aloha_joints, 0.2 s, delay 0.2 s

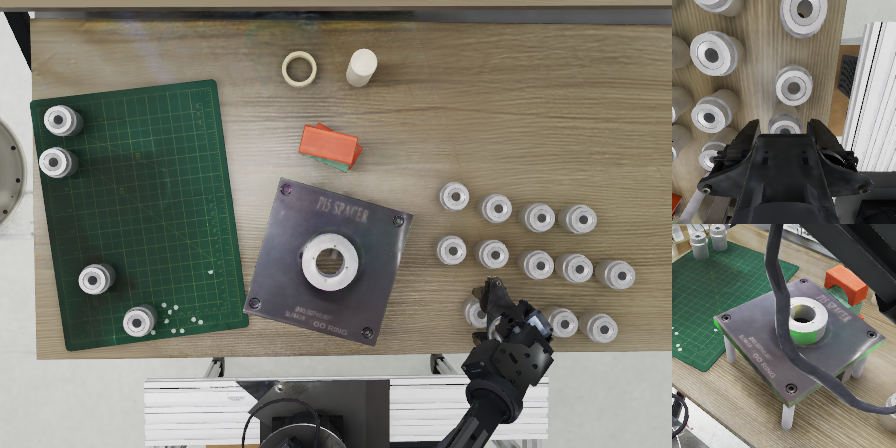R joints -53 5 35 3 51 35, 164 -208 52, 0 -1 -100, -100 1 0, 44. Camera 311 2 866, -5 -5 -100, -1 -100 5
[-0.920, 0.087, 0.604, 0.050, 0.882, 0.617, 0.85]

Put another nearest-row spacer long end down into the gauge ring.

[-0.908, 0.016, 0.568, 0.043, 0.951, 0.635, 0.00]
